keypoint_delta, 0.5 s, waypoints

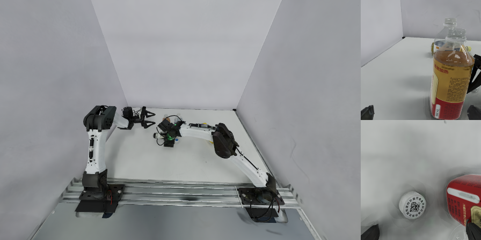R -81 641 523, -25 85 47, 4 -48 88, 91. L -201 558 653, 98 4 18, 18 1 -98, 102. Camera 676, 1 66 75, 100 -1 0

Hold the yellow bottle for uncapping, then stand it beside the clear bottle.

R558448463475498484531509505 L500500500501500496499500504
